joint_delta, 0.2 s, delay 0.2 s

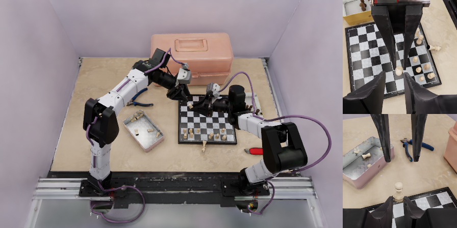R joints 12 87 39 29 -62 -17, 323 -89 155, 26 95 -17, 96 -26 -1, 14. L joints -32 116 108 -48 58 54, 336 -57 218, -21 -88 -43, -97 24 -3, 27. Camera -162 13 956, 49 0 -87, -1 -100 0

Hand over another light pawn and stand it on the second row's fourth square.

R500500500500500500486 L499504501491503503499
